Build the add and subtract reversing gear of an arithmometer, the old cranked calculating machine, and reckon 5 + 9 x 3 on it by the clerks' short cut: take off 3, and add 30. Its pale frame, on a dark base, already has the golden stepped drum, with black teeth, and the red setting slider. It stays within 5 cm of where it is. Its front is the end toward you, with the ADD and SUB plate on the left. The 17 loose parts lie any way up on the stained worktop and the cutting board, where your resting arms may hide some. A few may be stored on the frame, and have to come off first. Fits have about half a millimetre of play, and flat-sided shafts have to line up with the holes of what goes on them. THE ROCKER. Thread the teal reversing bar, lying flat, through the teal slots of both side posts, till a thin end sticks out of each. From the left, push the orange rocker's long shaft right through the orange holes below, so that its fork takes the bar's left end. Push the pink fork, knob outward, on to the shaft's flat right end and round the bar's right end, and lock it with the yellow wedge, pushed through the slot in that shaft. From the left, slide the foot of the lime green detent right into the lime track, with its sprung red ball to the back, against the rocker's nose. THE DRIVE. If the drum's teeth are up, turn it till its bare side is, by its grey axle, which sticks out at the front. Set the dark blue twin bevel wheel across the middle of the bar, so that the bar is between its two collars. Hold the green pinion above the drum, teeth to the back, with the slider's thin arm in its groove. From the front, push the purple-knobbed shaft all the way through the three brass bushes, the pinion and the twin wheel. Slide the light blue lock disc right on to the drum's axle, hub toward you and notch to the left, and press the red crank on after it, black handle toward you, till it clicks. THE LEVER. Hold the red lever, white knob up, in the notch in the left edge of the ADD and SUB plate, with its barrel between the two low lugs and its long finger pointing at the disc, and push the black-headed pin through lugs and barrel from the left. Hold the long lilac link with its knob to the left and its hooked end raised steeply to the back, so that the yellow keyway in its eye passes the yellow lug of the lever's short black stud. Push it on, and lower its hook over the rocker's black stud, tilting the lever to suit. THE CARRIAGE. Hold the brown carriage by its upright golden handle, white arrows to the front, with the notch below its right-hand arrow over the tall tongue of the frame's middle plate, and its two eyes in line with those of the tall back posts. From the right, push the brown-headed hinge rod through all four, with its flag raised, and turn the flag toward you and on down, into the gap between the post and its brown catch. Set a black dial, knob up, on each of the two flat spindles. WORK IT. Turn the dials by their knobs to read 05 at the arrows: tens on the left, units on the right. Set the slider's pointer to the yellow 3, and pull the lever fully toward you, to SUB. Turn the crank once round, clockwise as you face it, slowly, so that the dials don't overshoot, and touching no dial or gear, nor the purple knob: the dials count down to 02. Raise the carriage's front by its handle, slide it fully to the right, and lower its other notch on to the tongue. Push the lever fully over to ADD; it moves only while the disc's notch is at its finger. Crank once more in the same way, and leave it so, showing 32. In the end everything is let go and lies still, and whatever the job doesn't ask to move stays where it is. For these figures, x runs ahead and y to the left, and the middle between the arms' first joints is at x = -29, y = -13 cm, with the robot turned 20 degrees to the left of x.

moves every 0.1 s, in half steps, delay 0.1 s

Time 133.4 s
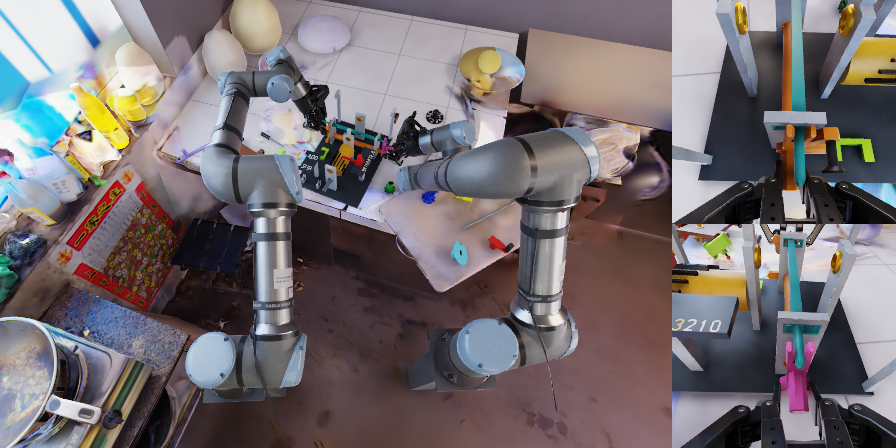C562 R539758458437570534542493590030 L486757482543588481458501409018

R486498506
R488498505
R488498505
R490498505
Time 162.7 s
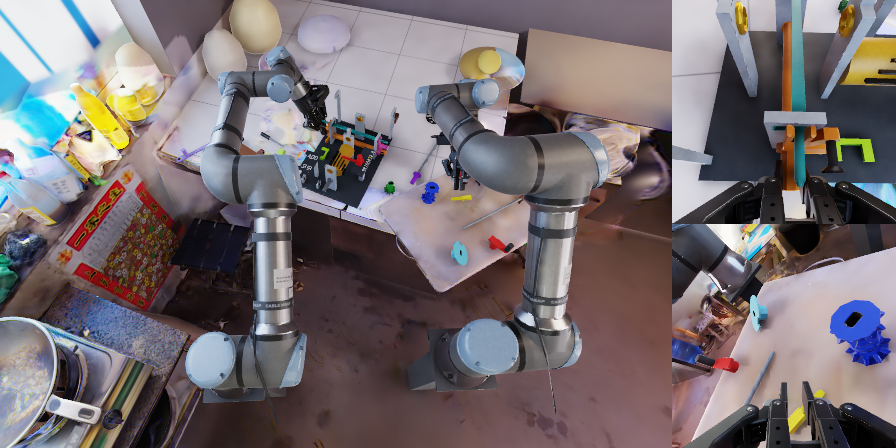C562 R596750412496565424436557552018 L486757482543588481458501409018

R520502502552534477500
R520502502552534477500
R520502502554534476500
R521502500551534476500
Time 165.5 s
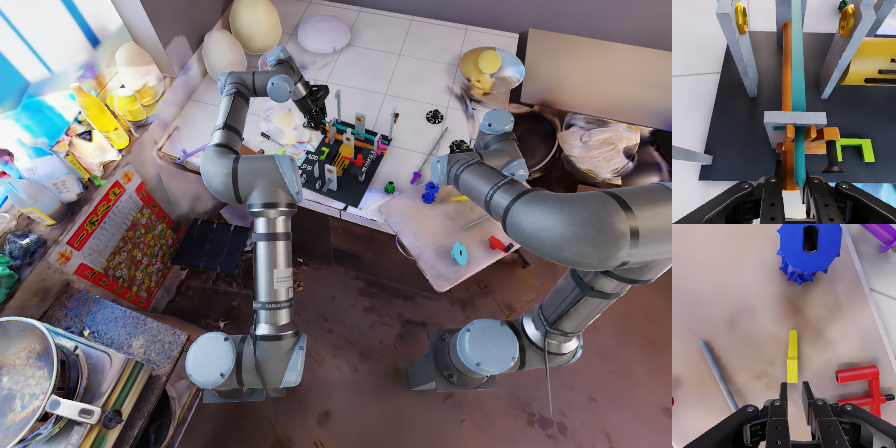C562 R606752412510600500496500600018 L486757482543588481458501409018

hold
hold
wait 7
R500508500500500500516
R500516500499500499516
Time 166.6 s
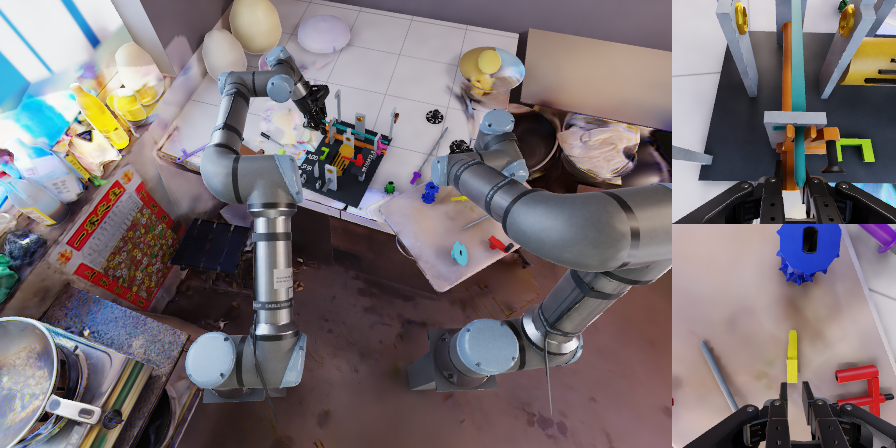C562 R606752412510600500496500600018 L486757482543588481458501409018

R501524501499500499516
R501530499499500499516
R501532499499500499508
R501524499
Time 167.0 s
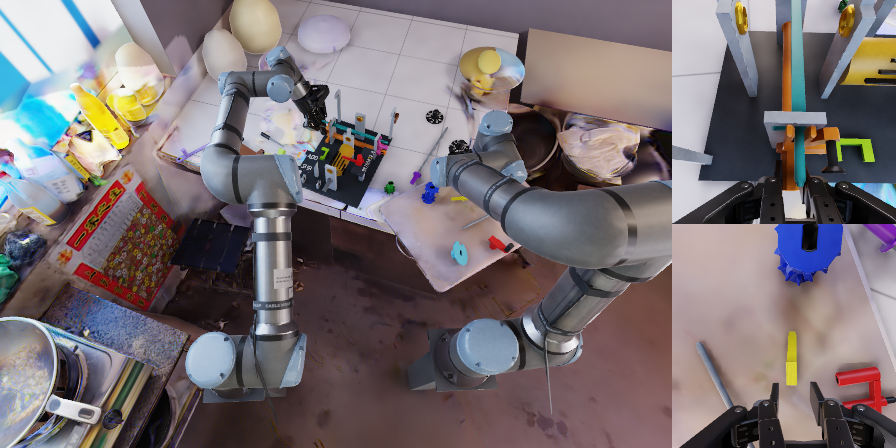C562 R606753412510599500496500600034 L486757482543588481458501409018

R501524499
R501522499
R503522497
R503522497
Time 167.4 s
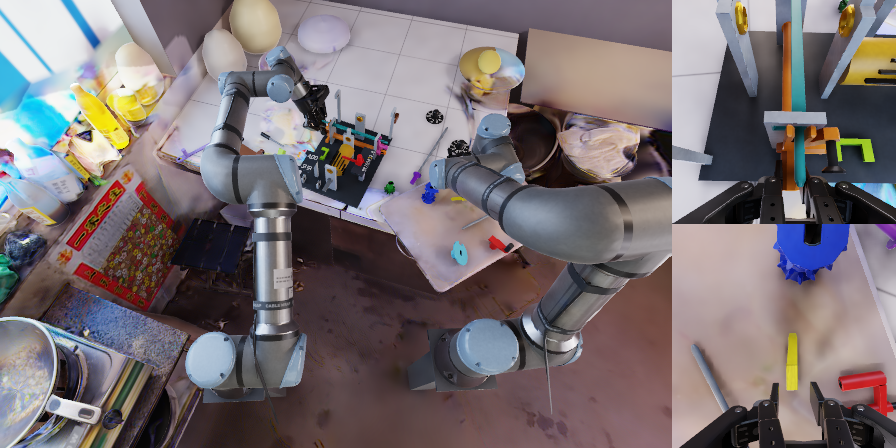C562 R606756412510599500496500600034 L486757482543588481458501409018

R503520497
R503520497
R501516499
R501516499
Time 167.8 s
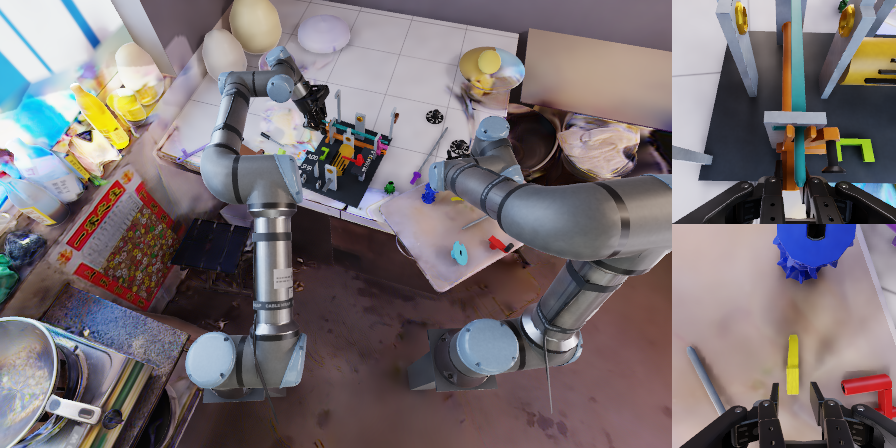C562 R606758412510599500496500600034 L486757482543588481458501409018

R504514498
R504514498
R504514498
R504512498
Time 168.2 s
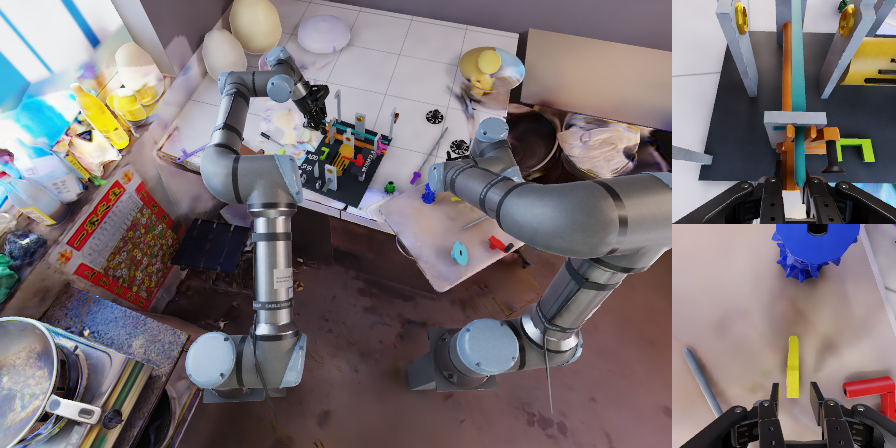C562 R606759412510599500496500600034 L486757482543588481458501409018

R503512497
R503512497
R503512497
R503512497
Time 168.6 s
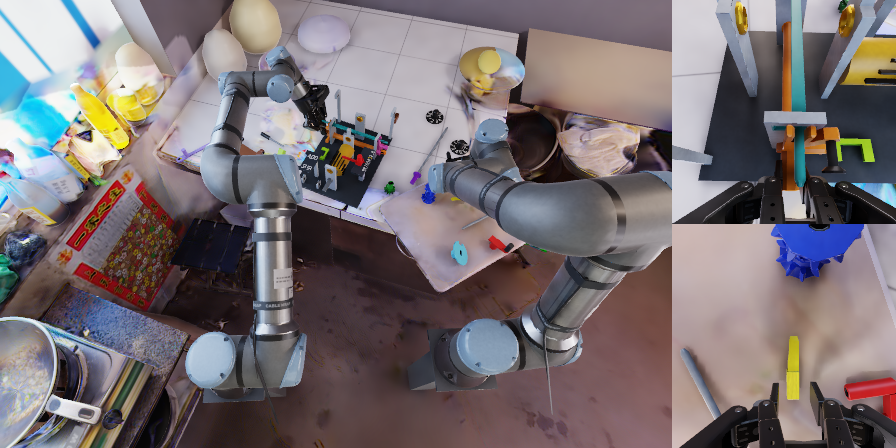C562 R606760412510599500496500600034 L486757482543588481458501409018

R503512497
R503512497
R504512498
R504512498
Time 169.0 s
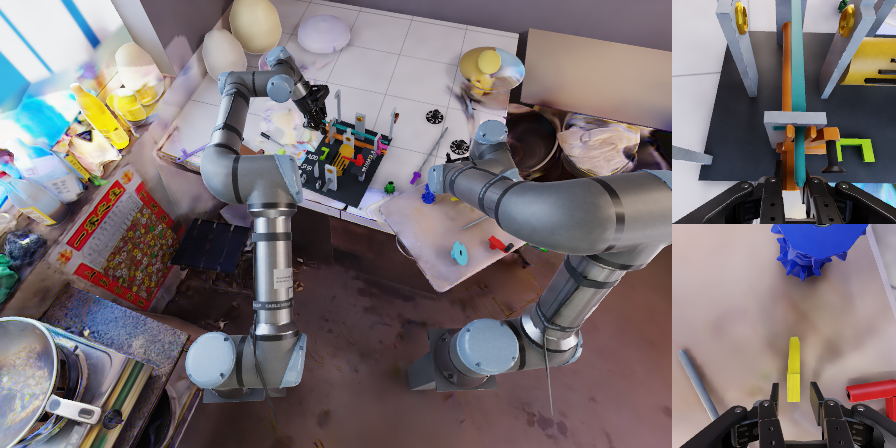C562 R606761412510599500496500600034 L486757482543588481458501409018

R504510498
R501508499
R501506499
R501506499500500500466
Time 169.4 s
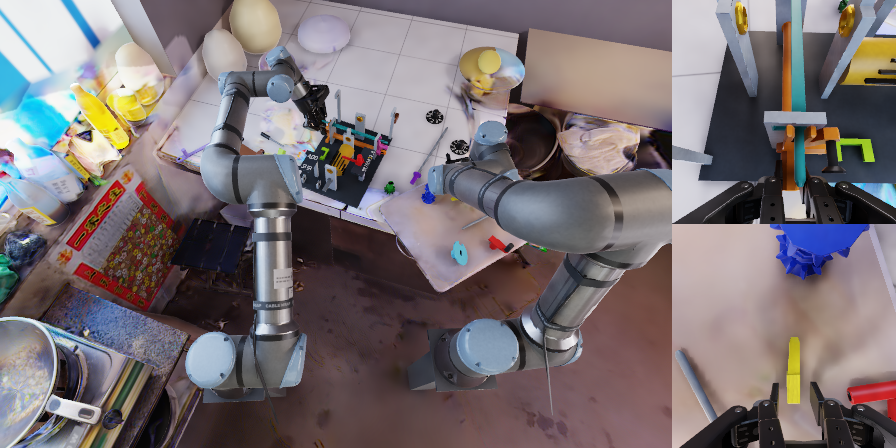C562 R606762412510599500496500600034 L486757482543588481458501409018

R501504499500500500466
R501504499500500500466
hold
R501500499500500500475
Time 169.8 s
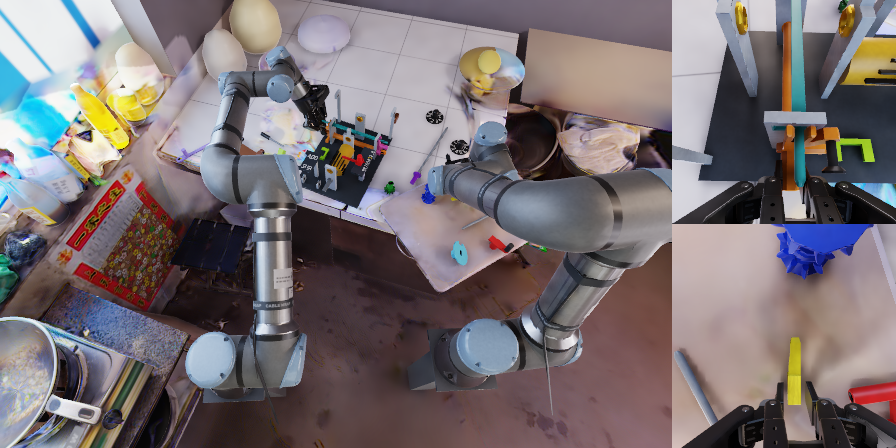C562 R607763412510599500496500600019 L486757482543588481458501409018

R500500500500500500486
R500500500500500500487
R500500500500500500487
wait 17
R500486500
R500474500
R500468500
R500458503
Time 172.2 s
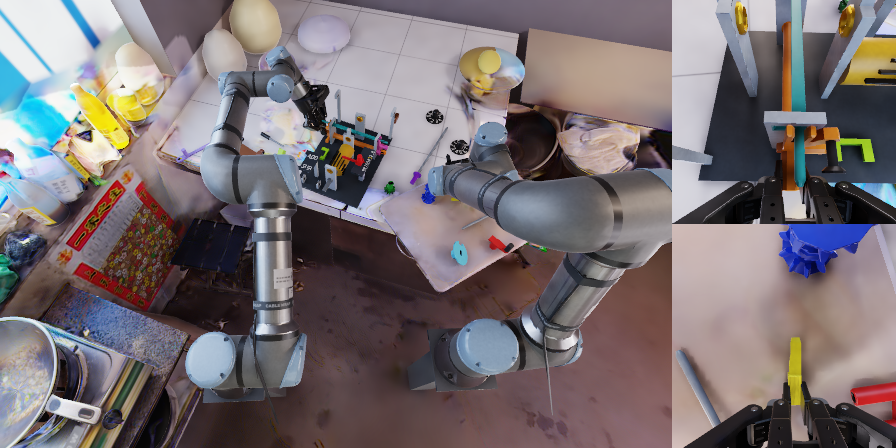C562 R607762412510599500496501600013 L486757482543588481458501409018

R500452503
R500456503
R500464503
R500476503
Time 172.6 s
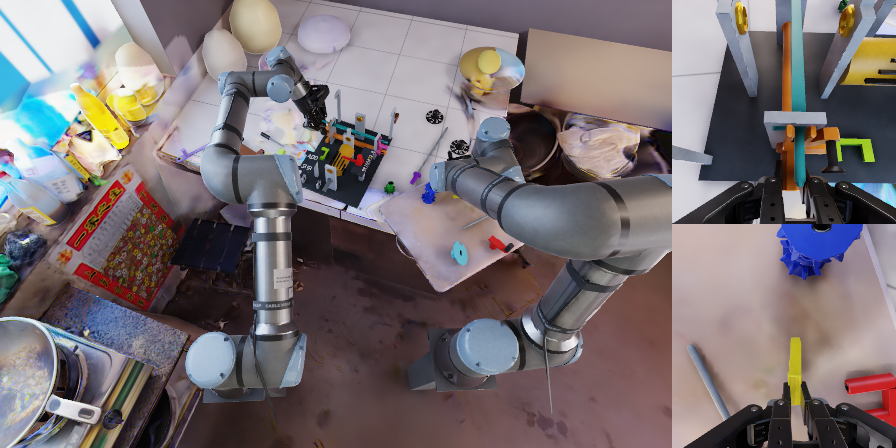C562 R607758412510599500496501600013 L486757482543588481458501409018

R500484503
R499488504
R499492504
R499492504
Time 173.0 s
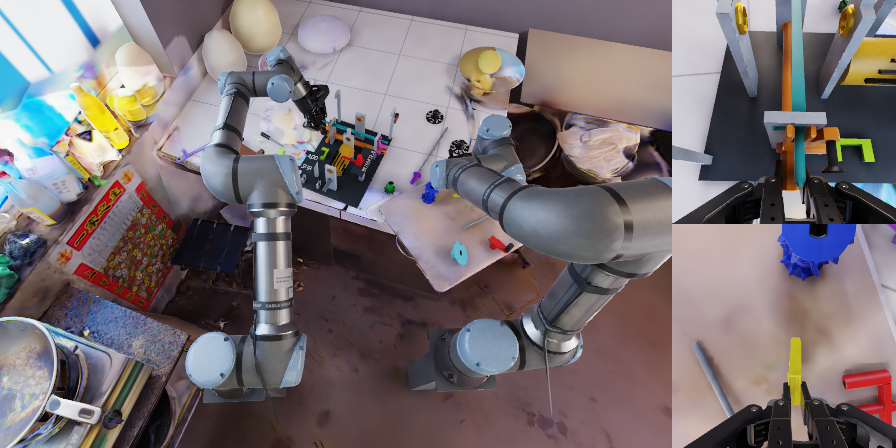C562 R607756412510599500496501600013 L486757482543588481458501409018

R499494501
R499496501
hold
hold
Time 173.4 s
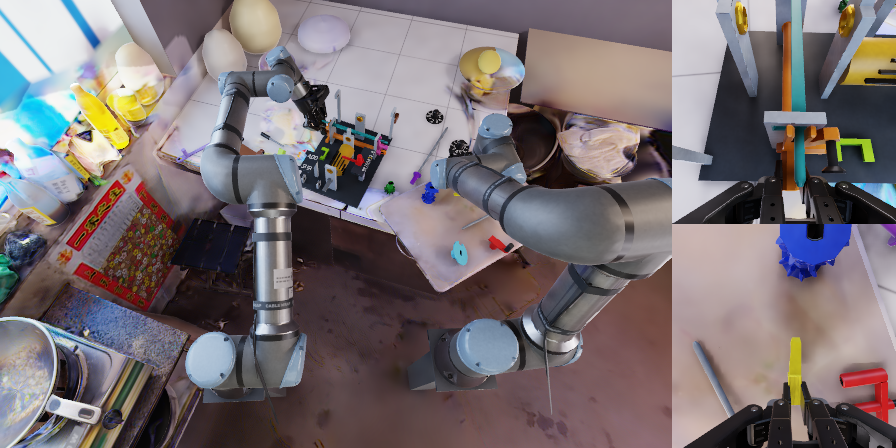C562 R607755412510599500496500600013 L486757482543588481458501409018

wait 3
R495500509500496500490
R481498531500484500490
R459494568501468499490
R433492606501446499490
R402488643503426497490
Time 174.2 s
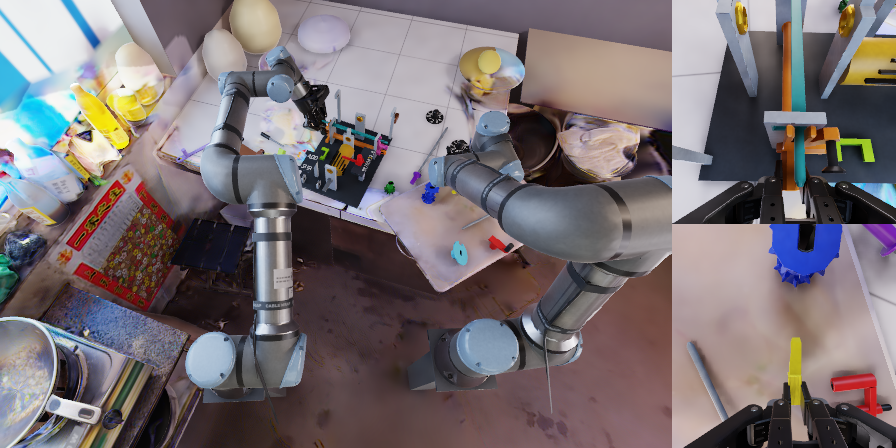C562 R605755416510599501490500600013 L486757482543588481458501409018

R374488672504408496490
R350488688504396496490
R329490693505390494490
R317494688505388494490
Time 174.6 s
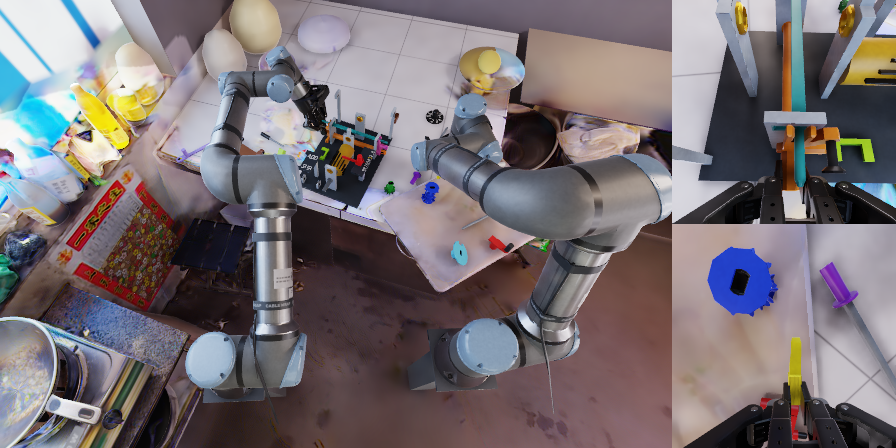C562 R591753435510599507457499590013 L486757482543588481458501409018

R316496674507392493490
R326500651507402493490
R349502622505416491490
R385504588504436493490
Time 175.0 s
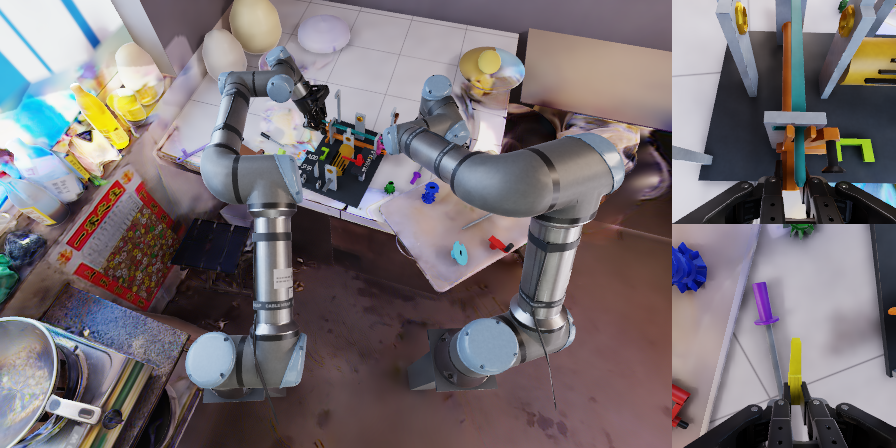C562 R569752456508599514422498563013 L486757482543588481458501409018

R424504556501458496490
R457504531500476497490
R478504515501488499490
R491504508
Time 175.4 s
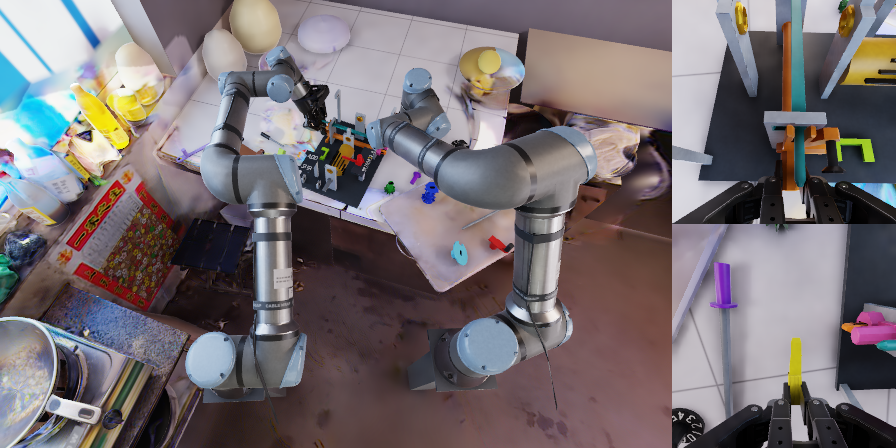C562 R558752465507598517411499545013 L486757482543588481458501409018

R495504503
R499504501
R500504500
R500504500
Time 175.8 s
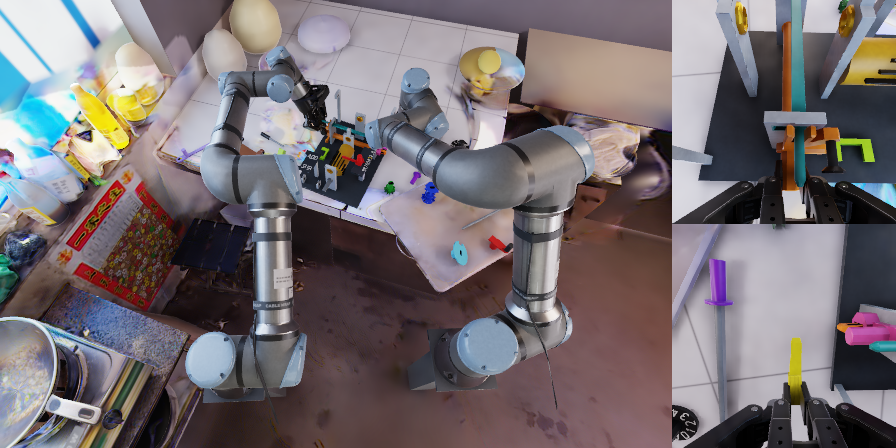C562 R557752465507598517410499543013 L486757482543588481458501409018

hold
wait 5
R492502503
R485504508
R477506511
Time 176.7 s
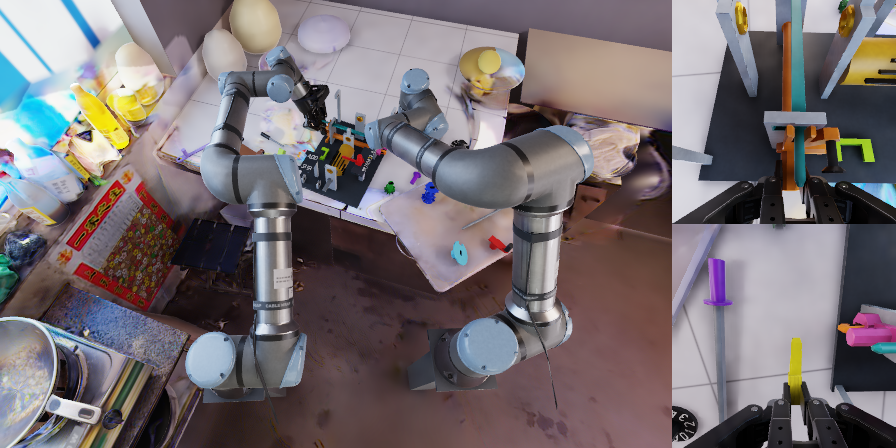C562 R557752465507598517410499543013 L486757482543588481458501409018

R474504514
R474504514
R474504514
R475504513
